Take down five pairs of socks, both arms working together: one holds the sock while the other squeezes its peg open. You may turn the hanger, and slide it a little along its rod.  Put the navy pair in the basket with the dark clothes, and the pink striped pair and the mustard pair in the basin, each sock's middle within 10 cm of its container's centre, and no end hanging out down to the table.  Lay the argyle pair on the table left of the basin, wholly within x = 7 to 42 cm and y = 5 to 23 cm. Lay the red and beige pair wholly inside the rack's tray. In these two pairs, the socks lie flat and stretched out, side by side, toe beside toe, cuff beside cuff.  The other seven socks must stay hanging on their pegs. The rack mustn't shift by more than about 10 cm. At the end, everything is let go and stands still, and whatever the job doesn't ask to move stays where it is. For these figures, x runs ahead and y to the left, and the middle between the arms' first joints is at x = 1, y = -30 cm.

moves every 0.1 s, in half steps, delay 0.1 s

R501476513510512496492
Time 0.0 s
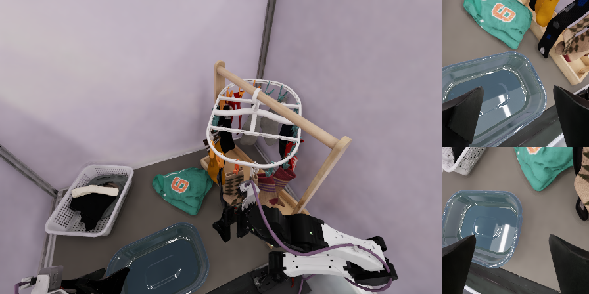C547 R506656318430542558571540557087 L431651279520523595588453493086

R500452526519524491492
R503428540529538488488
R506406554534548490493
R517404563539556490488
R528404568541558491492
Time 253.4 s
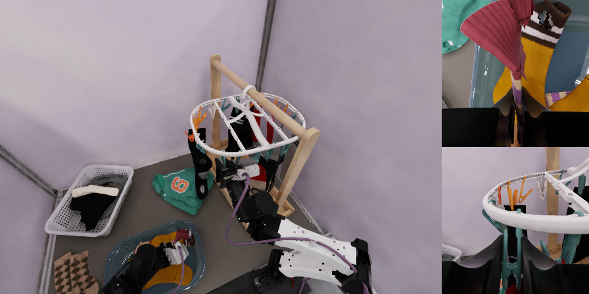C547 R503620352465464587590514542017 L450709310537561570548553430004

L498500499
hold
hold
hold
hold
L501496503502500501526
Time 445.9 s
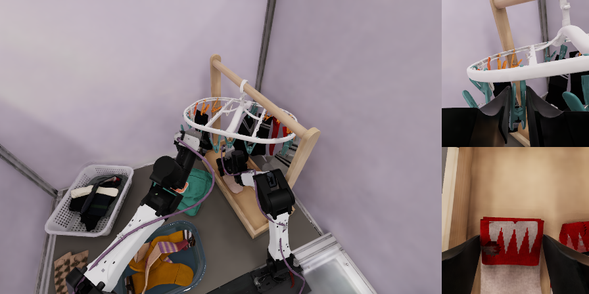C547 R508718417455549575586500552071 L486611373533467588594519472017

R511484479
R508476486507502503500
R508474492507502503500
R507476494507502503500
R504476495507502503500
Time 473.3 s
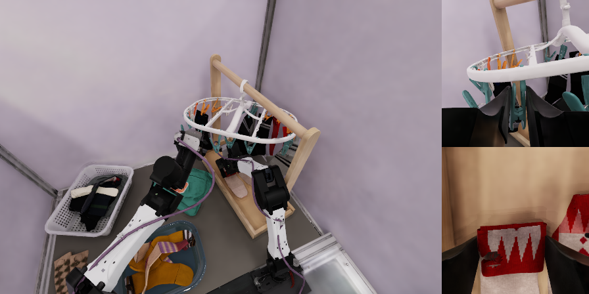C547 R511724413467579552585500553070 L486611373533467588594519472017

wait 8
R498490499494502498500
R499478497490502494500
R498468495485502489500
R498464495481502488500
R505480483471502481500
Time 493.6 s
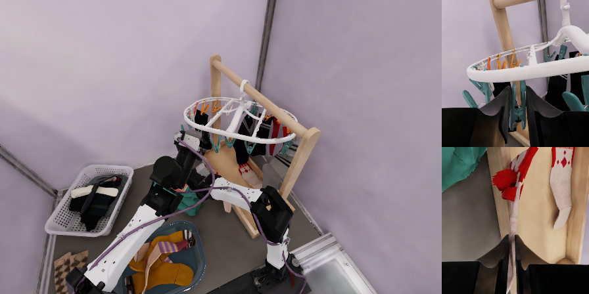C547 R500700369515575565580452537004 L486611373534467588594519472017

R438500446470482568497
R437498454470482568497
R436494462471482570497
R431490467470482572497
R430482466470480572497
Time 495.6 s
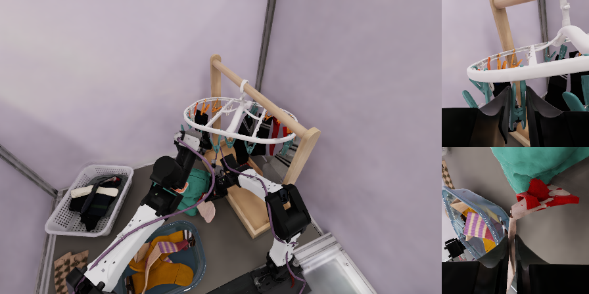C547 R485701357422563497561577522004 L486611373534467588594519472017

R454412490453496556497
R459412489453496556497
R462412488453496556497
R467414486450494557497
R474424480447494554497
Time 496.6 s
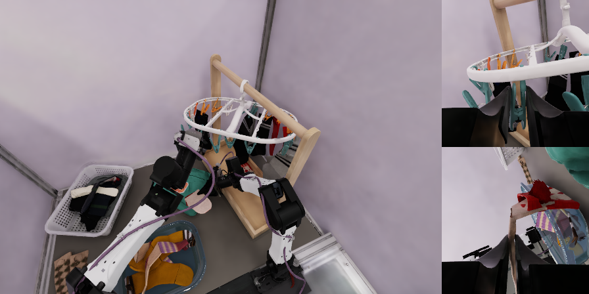C547 R478691358404526489528592473004 L486611373534467588594519472017

R497460475497482518497
R500466474498482516497
R500470474498482514497
R501474477499484513497
R500480480500486511497
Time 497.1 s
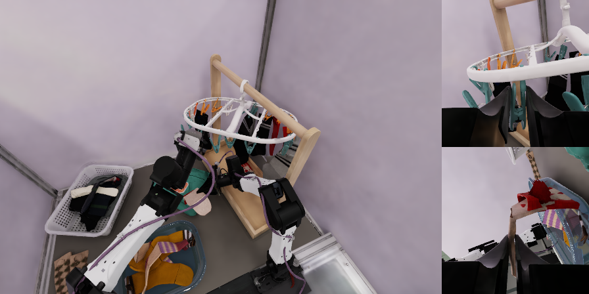C547 R477688357403520485524593472004 L486611373534467588594519472017

R499484487501490507497
R499490493500494504497
R500494500
R499496502
R498498504
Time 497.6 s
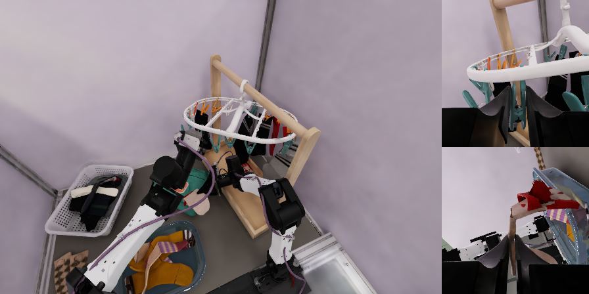C547 R478686356403517481522594472004 L486611373534467588594519472017

R498498504
R498498506
R498500504
hold
R499504502
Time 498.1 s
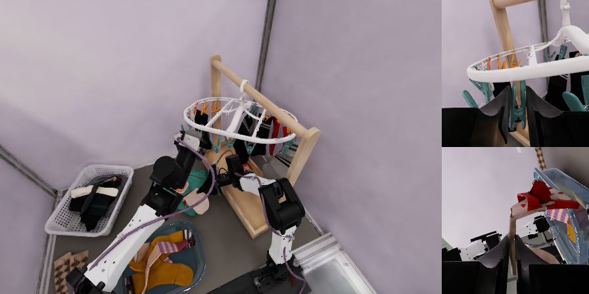C547 R477685356403517481521594473004 L486611373534467588594519472017

R499504502
R499504502
hold
hold
hold
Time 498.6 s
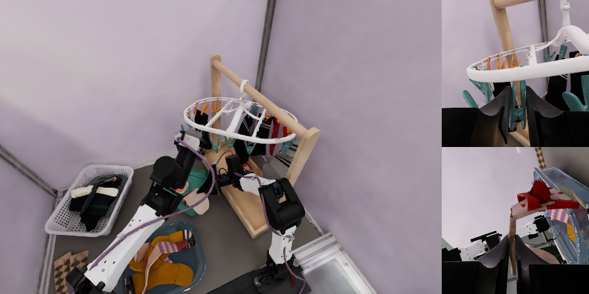C547 R477685356403517481522594473004 L486611373534467588594519472017

hold
R518528499513506490497
R535552495524510480497
R535552493524510480497
R548560488528512475497
R558568481531512472497
R550558480525510476497
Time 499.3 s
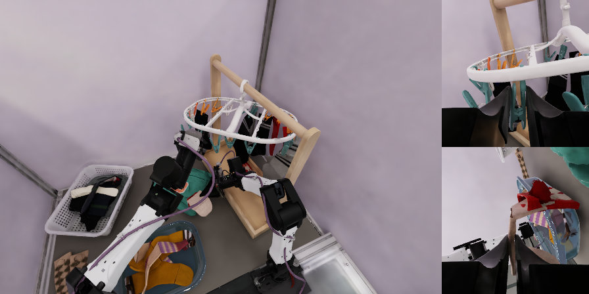C547 R481693356405527487529594482004 L486611373534467588594519472017

R553566481529510473497
R555572482532512470497
R549562481528510475497
R546550472519506475497
R540538467512502477497
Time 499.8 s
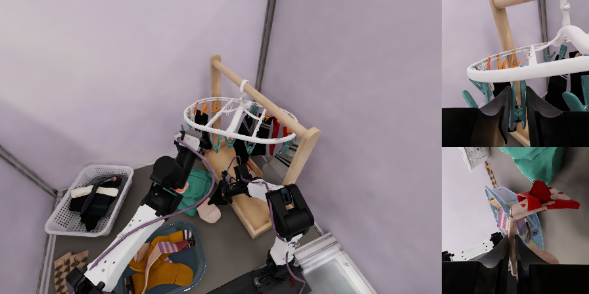C547 R490704353410544498544590496004 L486611373534467588594519472017

R540536450504500476497
R541534439496498474497
R538536436496498474497
R534538434495496476497
R535544432497496475497
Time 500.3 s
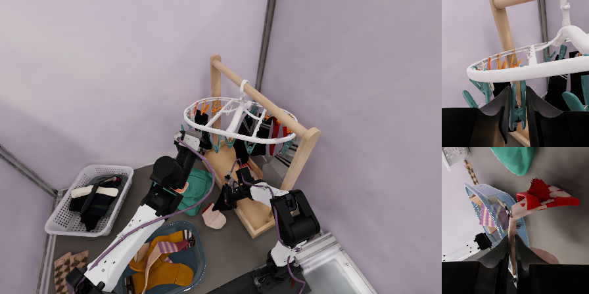C547 R495707347415553498553585499004 L486611373534467588594519472017

R533550436497496475497
R528550442497496477497
R520546458501498481497
R511536474505498487497
R504530484508498490497
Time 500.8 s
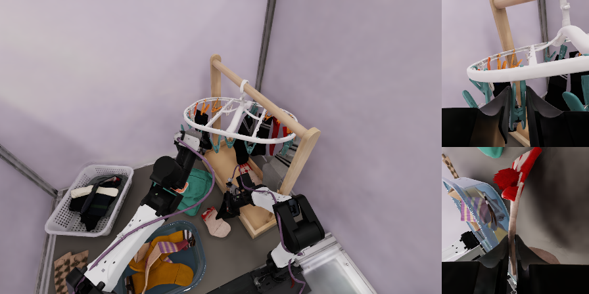C547 R499714340422562496562578500004 L486611373534467588594519472017

R500526494509498493497
R499526497509498495497
R499528497508498497497
R497532497506498496497
R498532495506498496497
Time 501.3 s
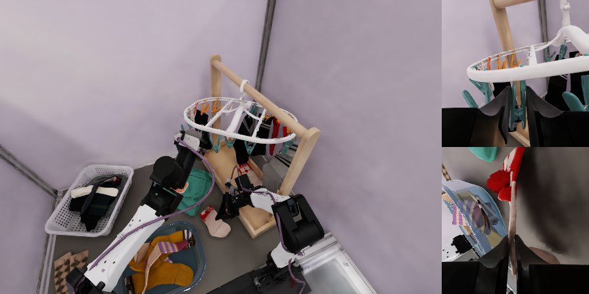C547 R498716342423564499564577504004 L486611373533467588594519472017

R499528491504498495497
R503522488
R505520487
R505520487
R506518485
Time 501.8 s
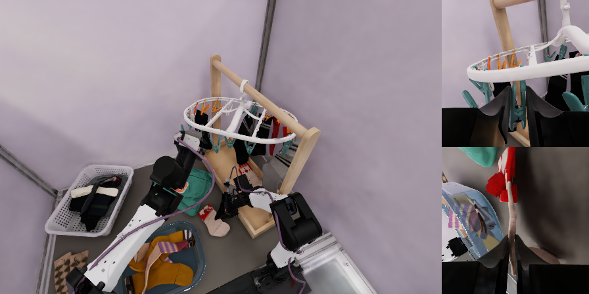C547 R497717342423564500564576507004 L486611373533467588594519472017

R504516486
R502510490
R501504498
hold
hold
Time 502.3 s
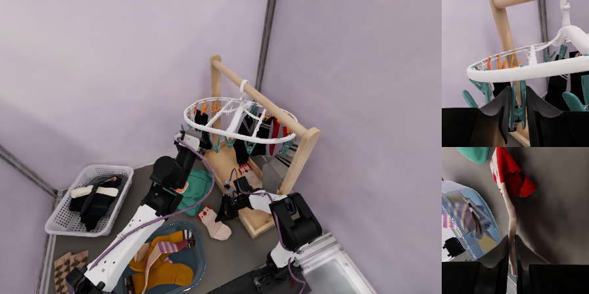C547 R498719341424565499565576507004 L486611373533467588594519472017

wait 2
R499484508496502505497
R495468517492504510497
R491450527488506514497
R486434533483508519497
R484418539482510523497
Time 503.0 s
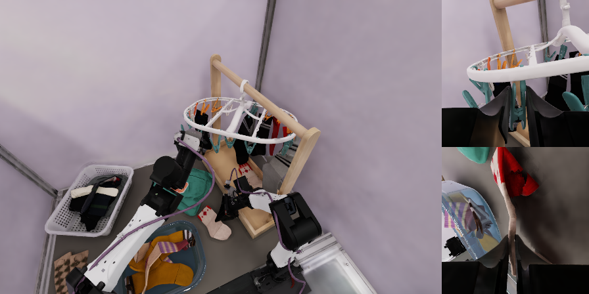C547 R498717342423564499564577505004 L486611373533467588594519472017

R484412534480510526497
R487406521478508526497
R494402510478508528497
R498396506478508528497
R498388504481508529497
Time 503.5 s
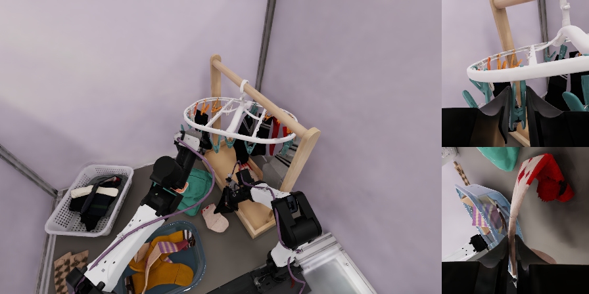C547 R497708346418557498557582493004 L486611373533467588594519472017

R498380504483508530497
R498376504485508531497
R498400504487506525497
R497422501492504520497
R497442501493500517497
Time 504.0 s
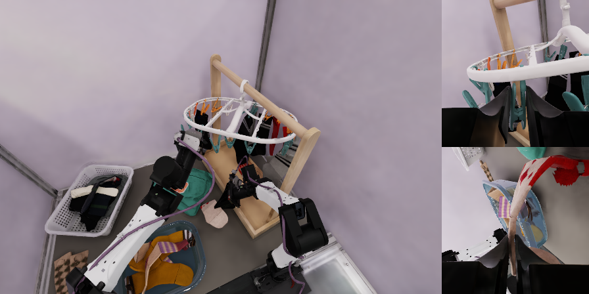C547 R497697346413549499548586486004 L486611373533467588594519472017

R497450503495500513497
R498452504496500514497
R498452506497500512497
R498458506500500511497
R497468503501500507497
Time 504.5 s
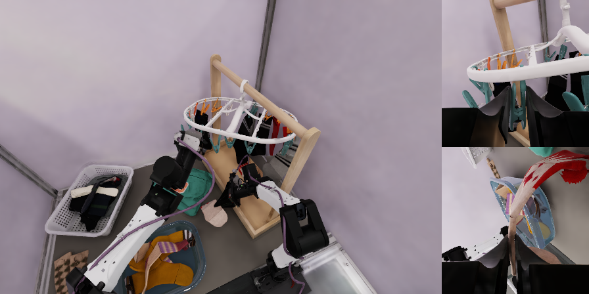C547 R497692347411545498544588483004 L486611373533467588594519472017

R498484499
hold
hold
R502504501
R501504503
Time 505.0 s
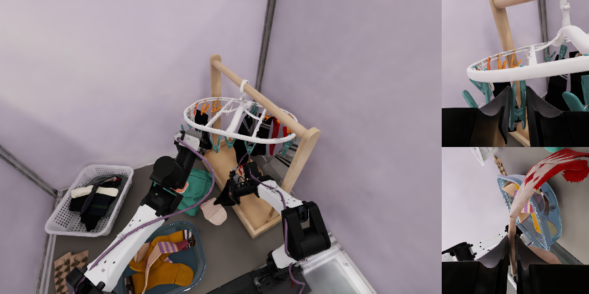C547 R497690347410543498542589483004 L486611373533467588594519472017

R501504503
R499504502
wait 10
R500508504513496490497
R500514506526492480497
R500518511536488472497
R499524508540486467497
R501528503541486465497
R506534502541486463497
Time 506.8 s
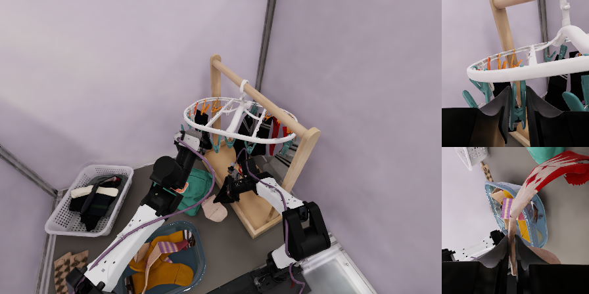C547 R496691349414552503552586499004 L486611373533467588594519472017

R507530503542486461497
R508524508547486461497
R509516510548488462497
R511512509550490462497
R516508509550496462497
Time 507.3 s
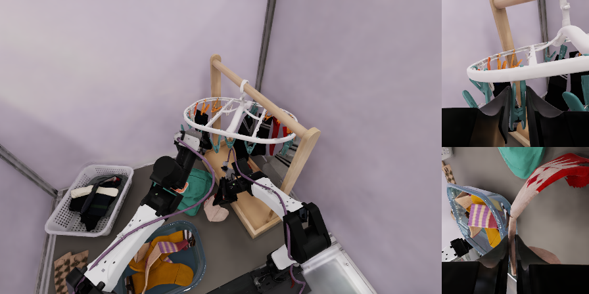C547 R496696350428568511568569525004 L486611373533467588594519472017

R516506509550498462497
R518506510552502463497
R521512511550504462497
R523516512550506462497
R527522513550506462497
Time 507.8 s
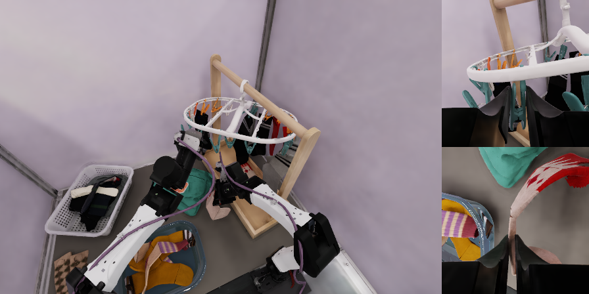C547 R496694350440575529578545544004 L486611373533467588594519472017

R526522515551508461497
R525518517553508461497
R527514524555510462497
R533510531555510462497
R542508544553514461497
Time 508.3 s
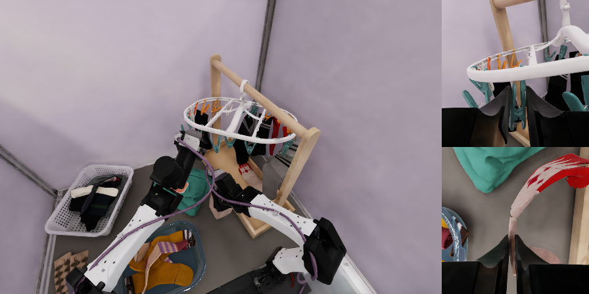C547 R497696349454575547583519552004 L486611373533467588594519472017

R549504555552516459497
R554502563550520458497
R557504567549520455497
R557510567545522454497
R559514566544522451497
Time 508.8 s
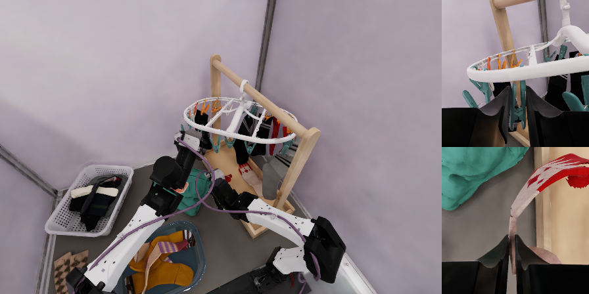C547 R503696359474566570587485547004 L486611373533467588594519472017

R559512566544522451497
R561510567546520452497
R563516574543520455497
R566520581541520459497
R561522567532520466497
